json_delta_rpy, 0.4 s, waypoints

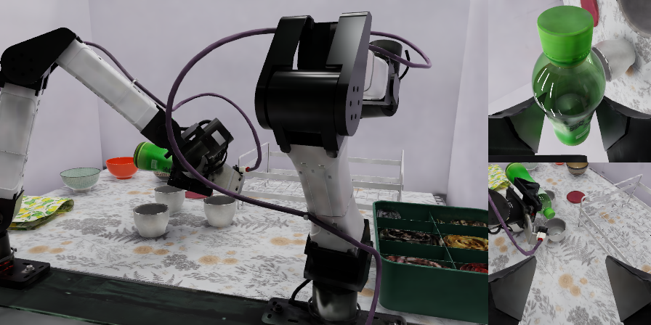R 278 -213 255, 57 81 -16, 82 -57 0, 86. L 341 68 138, 90 22 -38, -42 17 -89, 57. Camera -545 -325 374, 94 27 -23, 27 -96 0

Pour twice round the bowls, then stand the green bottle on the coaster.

{"right": {"position": {"x": 0.0, "y": 0.1, "z": 0.1}}, "left": {"position": {"x": 6.2, "y": -2.0, "z": 8.6}, "rotation": {"roll": -1.0, "pitch": -0.8, "yaw": 0.5}, "grip": 0.19}}
